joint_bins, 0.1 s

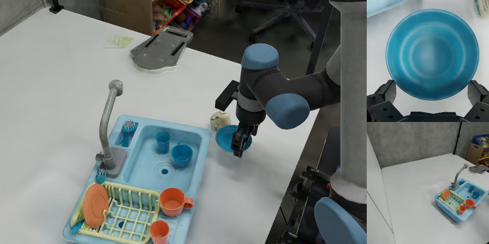R joints -223 -64 138 -164 -90 -38, 378 -171 84, -1 0 -100, -9 -100 0, 82. Camera 215 508 887, 31 -61 -73, -89 -46 0

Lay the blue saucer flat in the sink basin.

128 124 128 132 128 128 237
